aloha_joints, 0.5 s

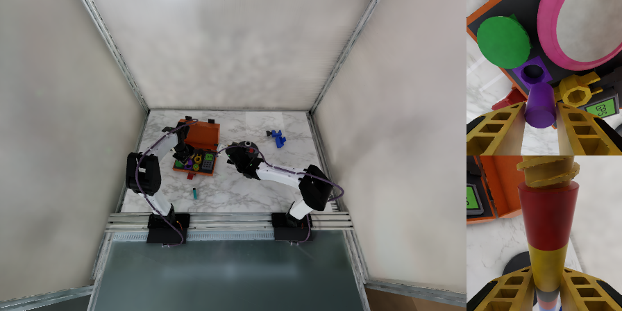R joints 56 91 58 -2 33 -39, 331 -5 178, 84 23 -49, 54 -37 75, 21. L joints -9 99 72 -61 4 -64, 305 233 85, 1 -9 -100, 80 -59 6, 27. Camera -172 13 969, 50 -2 -87, -1 -100 2
[-0.163, 1.727, 1.253, -1.068, 0.074, -1.118, 0.29, 0.972, 1.586, 1.005, -0.038, 0.575, -0.680, 0.23]

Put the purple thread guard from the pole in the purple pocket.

[-0.179, 1.743, 1.196, -1.009, -0.010, -1.159, 0.18, 0.972, 1.586, 1.005, -0.038, 0.575, -0.679, 0.00]
